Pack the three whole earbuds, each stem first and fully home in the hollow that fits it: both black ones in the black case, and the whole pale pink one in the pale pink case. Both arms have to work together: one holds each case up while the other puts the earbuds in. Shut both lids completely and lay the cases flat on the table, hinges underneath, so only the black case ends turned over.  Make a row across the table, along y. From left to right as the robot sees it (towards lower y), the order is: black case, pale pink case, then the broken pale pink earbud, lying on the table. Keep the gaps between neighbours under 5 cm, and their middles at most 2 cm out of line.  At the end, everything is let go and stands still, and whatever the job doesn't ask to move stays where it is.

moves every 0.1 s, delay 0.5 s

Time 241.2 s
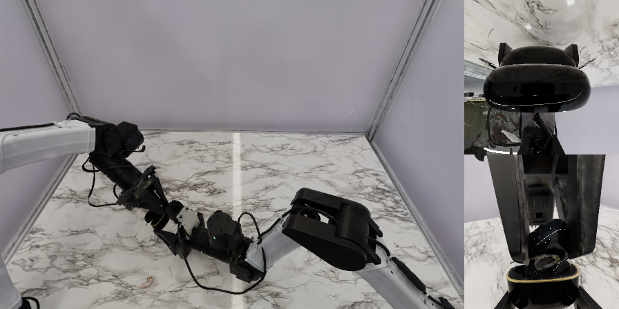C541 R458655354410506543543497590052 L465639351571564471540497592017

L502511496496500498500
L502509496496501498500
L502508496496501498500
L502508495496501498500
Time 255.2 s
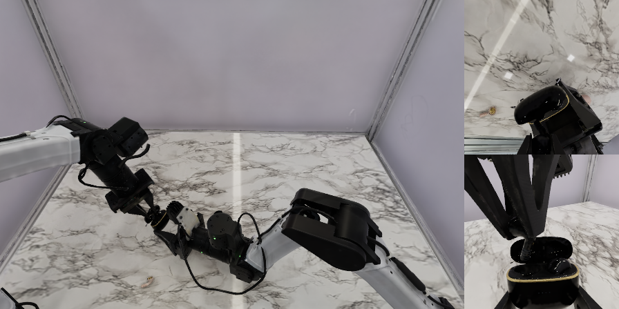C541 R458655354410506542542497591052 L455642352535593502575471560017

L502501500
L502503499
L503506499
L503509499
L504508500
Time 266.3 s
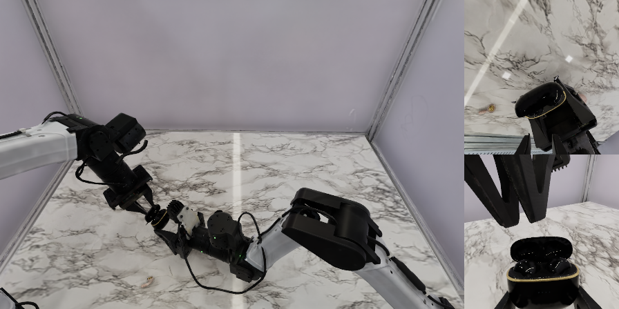C541 R458655354410506543543497590051 L454640354537593502572470562018

L502511496496503496500
L506517494497502496500
L510528492496501497500
L511536491496501497500
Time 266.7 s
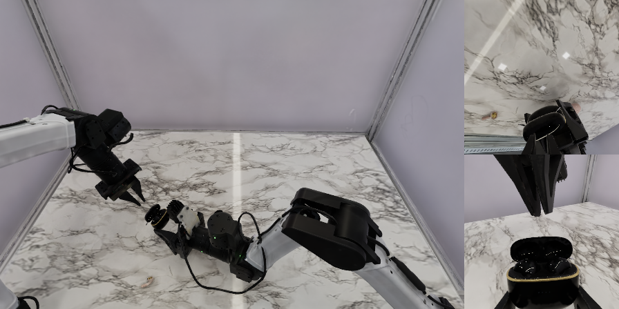C541 R458655354410506543543497590051 L446643361541591496568473568012

L511529494497500497500
L512521496498500497500
L512515497499500497500
L512510496498499497500
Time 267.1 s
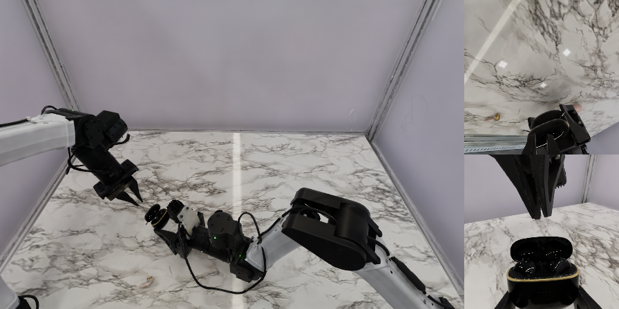C541 R458655354410506543543497590051 L445645360542591495568472568011

L512508493497499497500
L514504491496499498500
L516501489496499498500
L516499489496499498500
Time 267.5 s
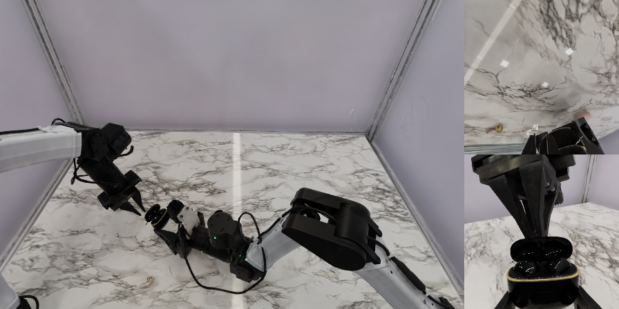C541 R458655354410506543543497590051 L447652360542591495569472567011

L515497490496499498500
L514494491497499498500
L514491491497499498500
L513490492498499497500
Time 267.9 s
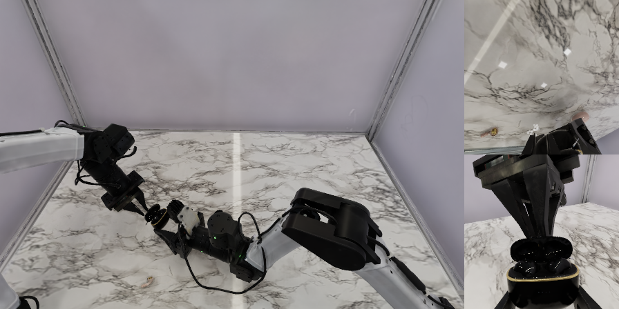C541 R458655354410506543543497590051 L449652359542590495569472567011

L511490493498499497500
L509491493498499497500
L508491494498499497500
L507491495498500497500
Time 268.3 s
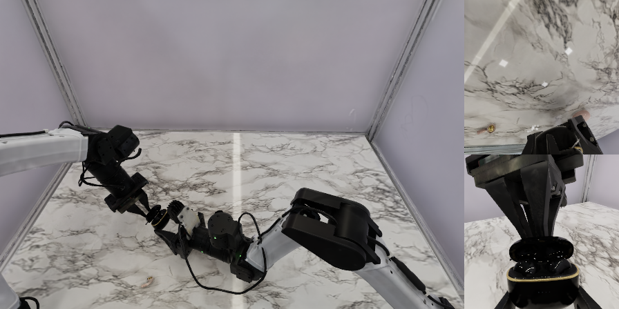C541 R458655354410506543543497590051 L451652358542591494569473567011

L507491495498500497500
L507492495499500497500
L506493494498500497500
L505494494
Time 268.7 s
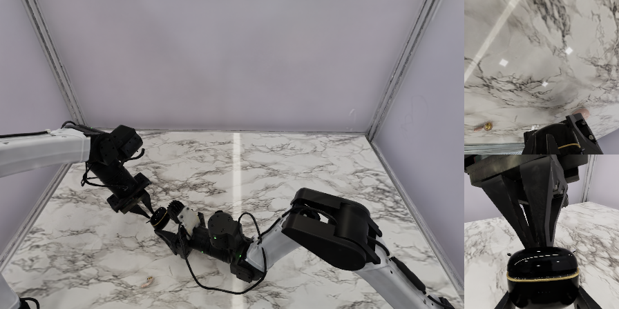C541 R458655354410506543543497590051 L452652358542591493569473568011

L504495496
L504496497
L504497497
L504497498
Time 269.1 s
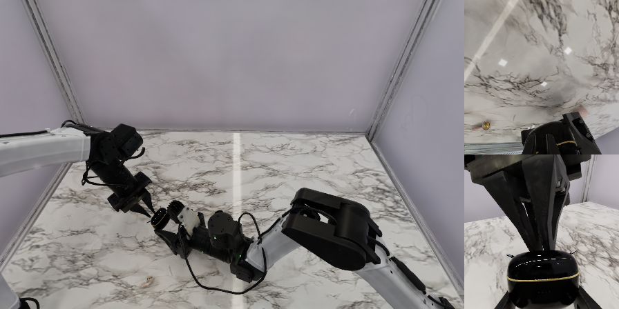C541 R458655354410506543543497590051 L453651358543590493569473567011

L504497498
L504498498
L503498498
L503498498
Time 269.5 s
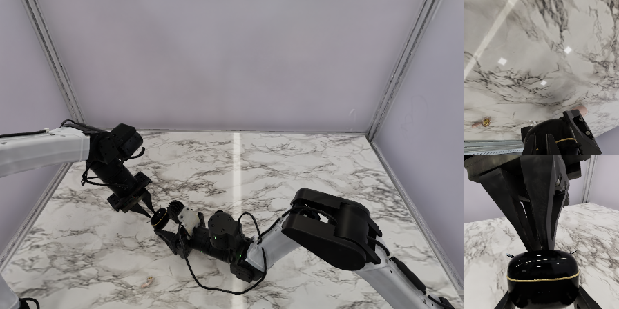C541 R458655354410505542542497591051 L453650357543590493568473568011

L503498498
L503498498
L503499498
L503499498
L503499498
L503499499
L503499499
L503499499
L503499499
L503499499
L502499499
L502499499
L502499499
L502499499
L502499499
L502499499
L502499499
L502499499
R500501500499501499490 L502499499
R503502499497501494490 L502496499
R507503499494501490490 L501493499
R516505497488503477490 L500484498
R526508495482504466490 L499477497501502499500
R538514490475505453490 L497475491504511500500
R549523488470507443490 L495477484508519502500
R556533486466508437490 L488492475514533507508
R563535483464508432490 L476510473521541514508
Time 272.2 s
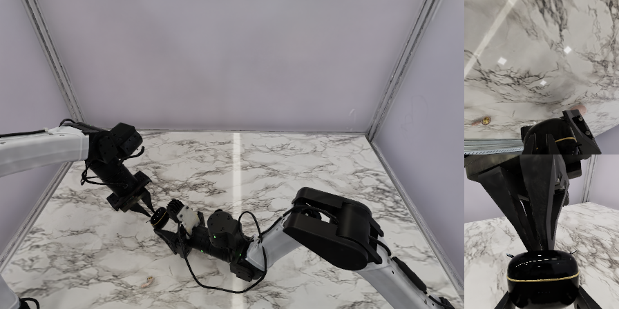C541 R458653354410510542542497591051 L453649357543590493568473569011

R569537481465508434490 L469523470527549518511
R574537479467508436490 L465534466531555521506
R573548481471508444490 L462538468534558522509
R573561480475507451490 L464537473537560521506
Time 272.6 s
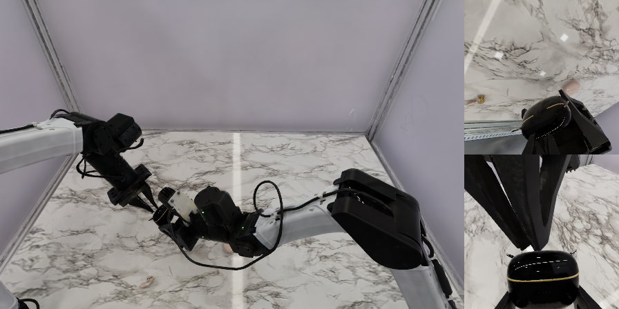C541 R463651352423550538543498590051 L458638351550586489574464556013

R566563482482506463490 L464536479539560520506
R550551487489505477490 L469533481541562518500
R530535495495504488490 L472530487540557517500
R519528499497504493490 L472529495538550517500
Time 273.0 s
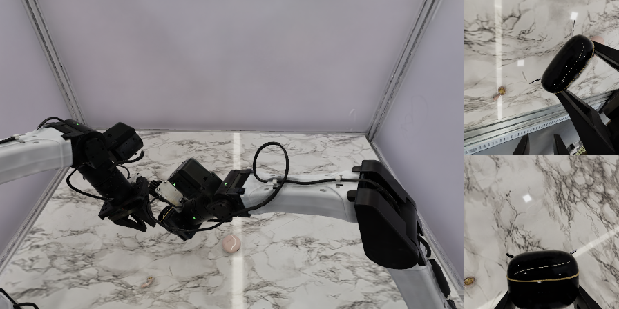C541 R469650351451583526546499589051 L457640335542589484591458504025

R513522502499503496490 L474526508533537516500
R510522503499503497490 L477523517529526515500
R510522503499503497490 L479519526524513513500
R510519504499503497490 L481516529520505512500
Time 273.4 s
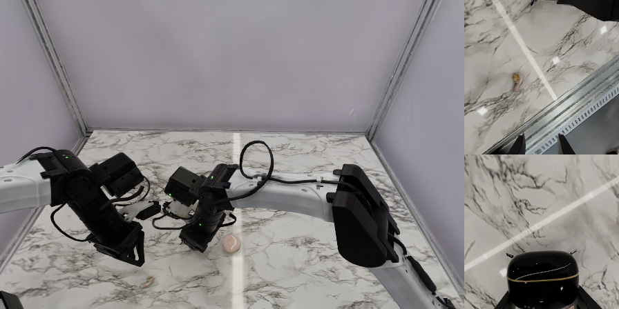C541 R483664345478597514547498588051 L453645318531594488574468440030

R509518504499503498490 L482515530517499511500
R510518503499503497490 L483514530515497511500
R511518503499503497490 L483514529514496511500
R510516503499503497490 L482514529514496511500
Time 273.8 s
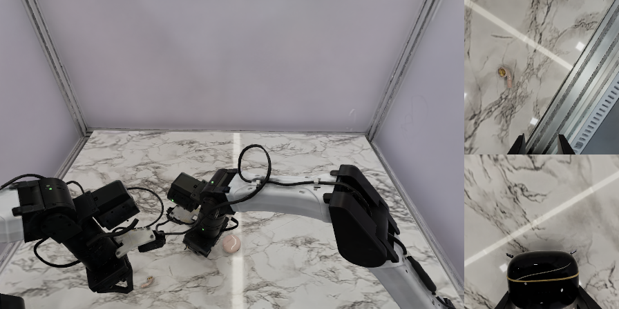C541 R484666345479597513547498588051 L451648311526596494547482414030

R509514503499503497490 L483513527513496511500
R505509503500503498490 L485510524512496510500
R502504502 L487506521511496508500
L489503518509496506500
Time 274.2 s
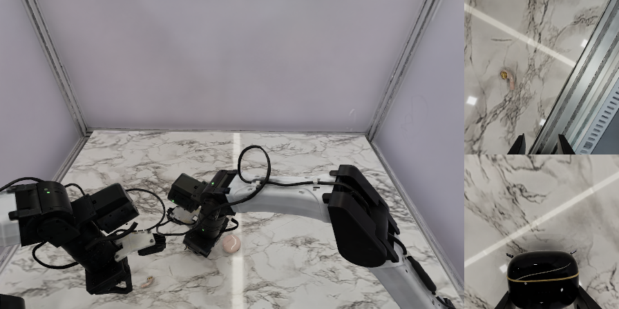C541 R484667345479597513547498588051 L451649312526597497544485412030

L491501513507497505500
L493500509506498504500
R501501499 L496500505504499503500
R501500498 L498499503
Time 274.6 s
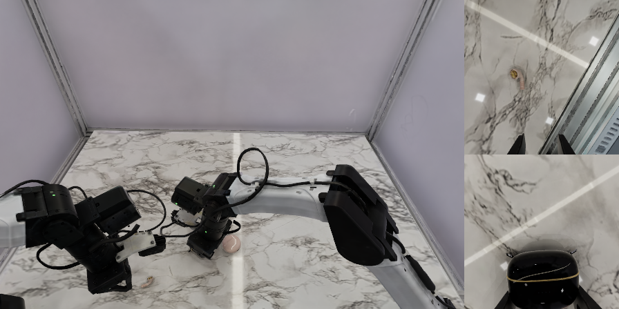C541 R486670346481597513550498587051 L449652315521598501545491411030

R501500499 L499499501
R501500499
R501500499
R501500499 L501499498
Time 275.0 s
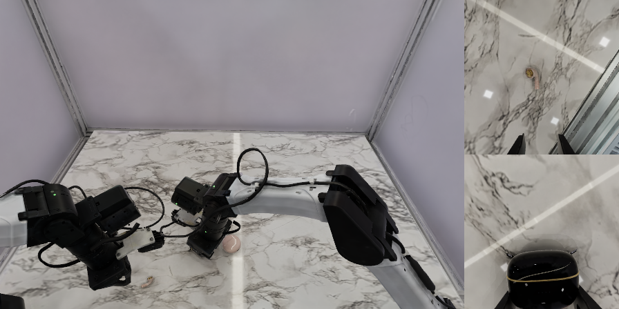C541 R486670346481597513550498587051 L447652318517598508547498412030

L501499498
hold
R501500499500499499516
R502500499500499499516
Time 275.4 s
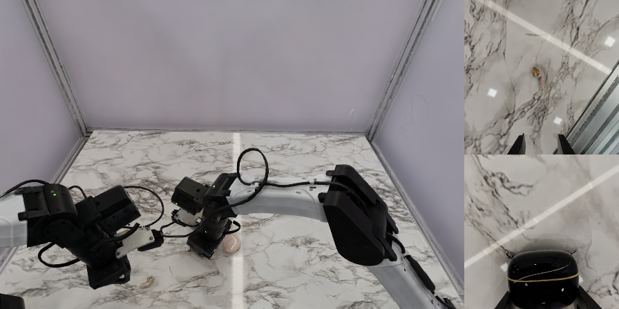C541 R486670346481597514550498587051 L447652319516598509548500412030

R502500499500499499514
R500500499
R499500498
R499500499
R498500498
R498500498
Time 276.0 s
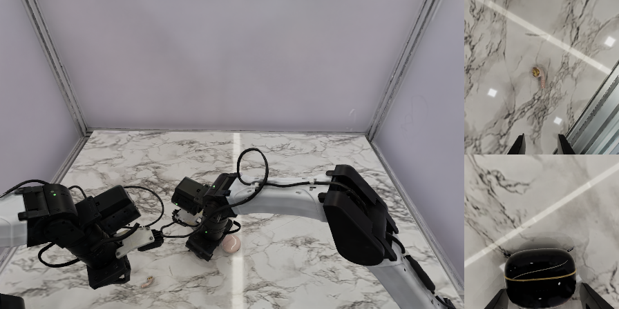C541 R487670347483597515550496586066 L447652319516598509548500412030

R498498498
R499496499
R499490499
R499484498
R500474500499501502500
R499464503500501503500
R505455511500503504500
R512449518501505505500
R522447527501508505500 L504504503
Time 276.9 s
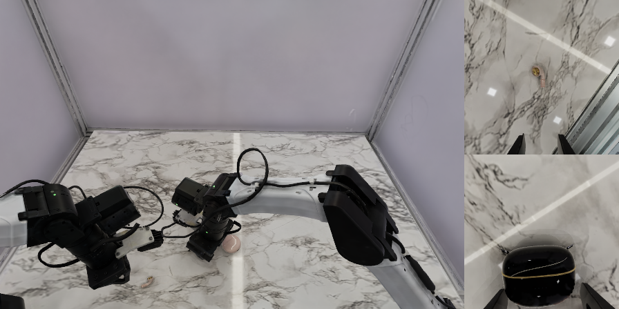C541 R488671346485598514550496587066 L447652319516598509548500412030

R527443534502510505500 L508509505
R523447530503509506500 L517520511
R516453523503507506500 L526529517
R508464512503504505500 L527528518
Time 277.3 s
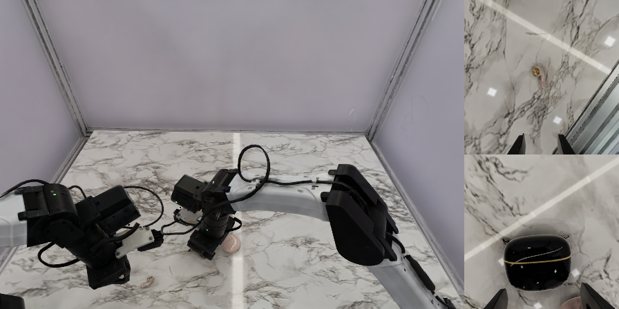C541 R490667346487598512550496586066 L447652319516598509548500412030

R502471506502502505500 L525523516502500497500
R498474505502501505500 L518512511503500496500
R497474505503501506500 L512506507503500496500
R496474506503501506500 L508502505502500496500
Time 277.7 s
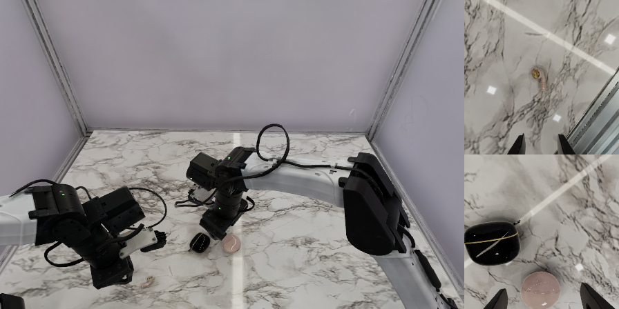C541 R498658355488598513559496581066 L449656320513599507548500412030

R496475506503501506500 L505502503502500497500
R496476506503501506500 L503502502
R497480505503501505500 L502503502
R499488503501500503500 L501503501
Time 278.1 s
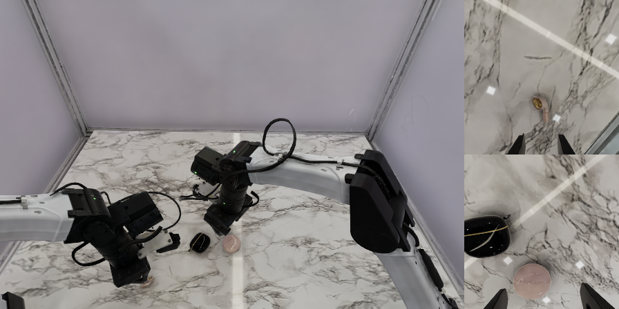C541 R500657355489599513559496581066 L454662323514599507548500412030

R499498500 L500503500
R499505499 L498503499
R501508499 L497503498
R501508499 L498502498
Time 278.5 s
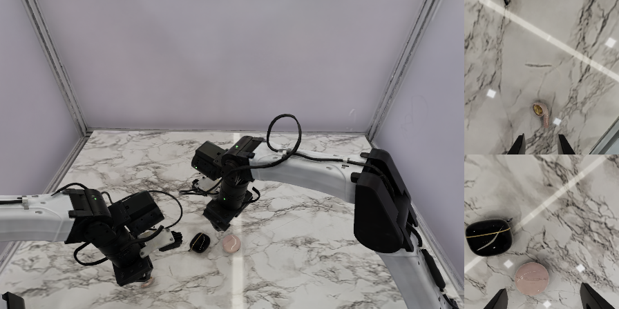C541 R499651357485598516560497580066 L455661324516598509548500412030

R501508499 L498501499
R501508499
R501508499
R501507499
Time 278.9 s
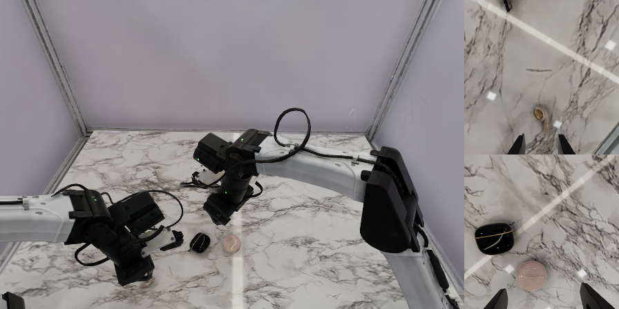C541 R498649357482597516560497580066 L455662324517598509548500412030

R501507499
R501507499
R501507499 L501502501
R501506499 L502504501
R501504499 L503510502
R501502500 L504515503
L503520502
L503522502
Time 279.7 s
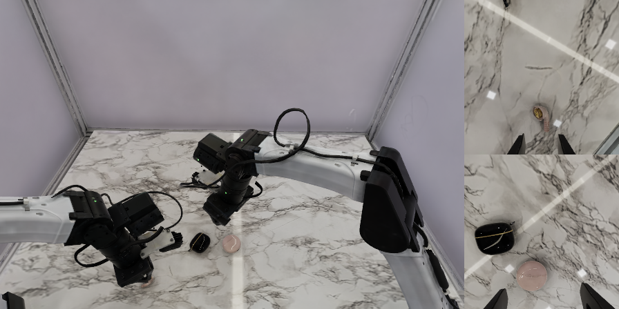C541 R498650357483597516560497580066 L455662324516598509548500412030

L503520502
L504519502
L504515502
L503512502
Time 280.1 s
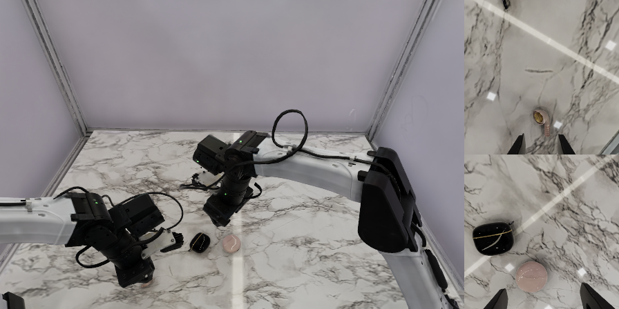C541 R498650357483597516560497580066 L455665325517598509548500412030

L503508502
L502506501
L501505500499501501495
L500505499499500502495
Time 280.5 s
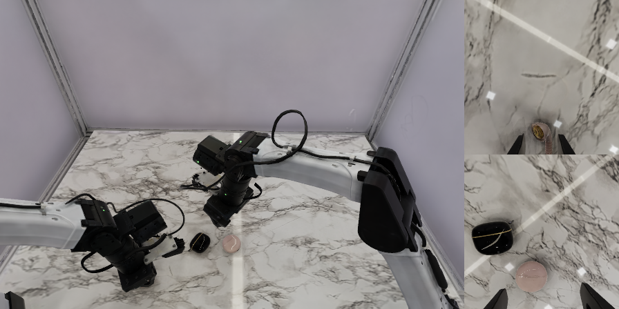C541 R499651357484597515560497580066 L455670325516598509548500412030

L500505499499500502495
L500505499499500501495
L500503500499501501495
L501501500500500500495
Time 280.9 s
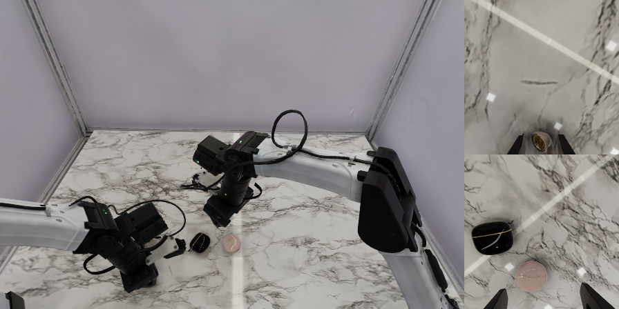C541 R499651357484597515560497580066 L456671325518598510548500412029

L501501500500500500495
L501501500500500500495
L501501500500501500495
L501501499499501500495
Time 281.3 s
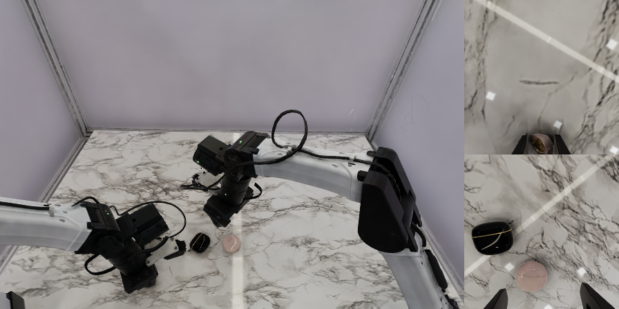C541 R499651357484597515560497580066 L456672325516598509548500412022

L501500499499500500495
L501500499499500500508
hold
hold
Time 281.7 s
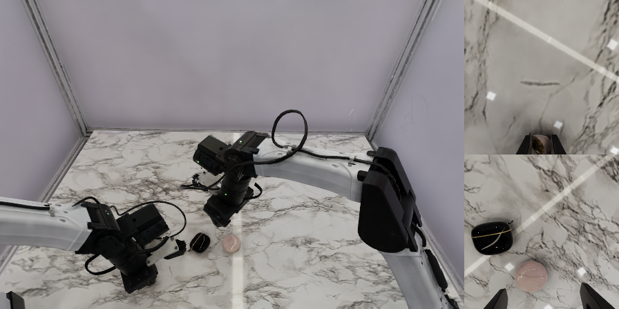C541 R499651357484597515560497580066 L456672325516598509548500412018

hold
hold
R502499503500501500500 L501498499
R505498506500502500500 L501495499
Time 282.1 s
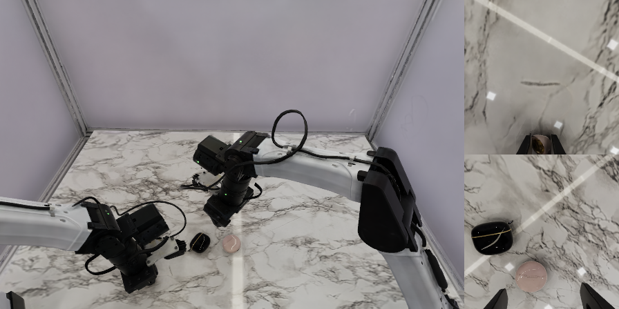C541 R499651357484597515560497580066 L456672325516598509548500412018

R515494516501506500500 L504488500
R523490525501508500500 L507481502
R536485537500512500500 L520474507500498500500
R544478545501515500500 L531471512500496500500
R545473546501515501500 L547476518499492501500
R541468544502514502500 L557482523499488502500
R532468536503511502500 L565487528499485502500
